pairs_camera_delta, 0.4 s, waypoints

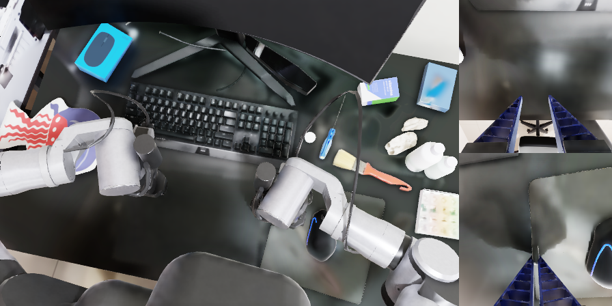R 109 160 1095, 1 26 97, 96 28 -8, 8. L -190 85 1025, 1 25 97, 99 15 -5, 45. Camera 1121, 0 -25 -97

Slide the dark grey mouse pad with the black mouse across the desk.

R: position x=-51 y=+6 z=-2 rotation rx=+0.3 ry=-1.6 rz=-5.3 grip=-8 | L: grip=-1
